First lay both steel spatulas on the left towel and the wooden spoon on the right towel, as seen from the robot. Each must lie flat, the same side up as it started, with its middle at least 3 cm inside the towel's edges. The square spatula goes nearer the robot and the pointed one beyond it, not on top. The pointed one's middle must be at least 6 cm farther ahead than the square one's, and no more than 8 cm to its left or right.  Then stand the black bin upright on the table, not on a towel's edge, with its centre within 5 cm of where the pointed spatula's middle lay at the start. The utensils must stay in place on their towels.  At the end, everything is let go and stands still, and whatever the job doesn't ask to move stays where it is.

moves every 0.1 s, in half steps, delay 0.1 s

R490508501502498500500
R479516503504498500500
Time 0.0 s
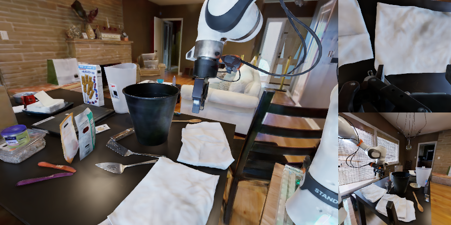C523 R526555377491597477464475410088e619444324

R461530505508496499500
R445542507510494499500
R430552509512494498500
R420560512512494498500
R428550515510496497500
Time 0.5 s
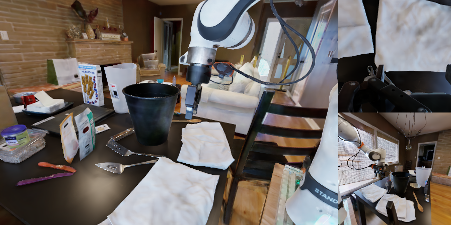C523 R519561377491598482468480408088e613444327

R423550519510496497500
R419550522510496497500
R414554524512496498500
R410558525514496498500
R410562527515496496500
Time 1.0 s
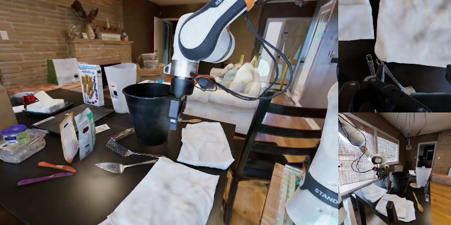C523 R507570379492599488472486405088e598444333

R410562529515496496500
R409562533517494496500
R409562535517494496500
R411562537519494496500
R410564539519494496482
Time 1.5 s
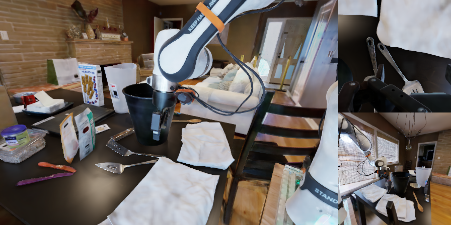C523 R493581383494600496476495403088e582448339

R410564541519492496482
R412562541519492496484
R416560546518492498475
R422554547518494498482
R432548548518494498484
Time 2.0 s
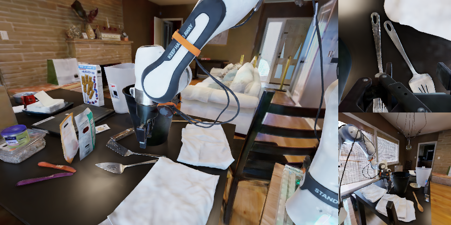C523 R480592388495600506481505402063e567455344

R451532538514498498494
R457526535512498499490
R462520532510498499490
R466516532510498499492
R468516528510498499500
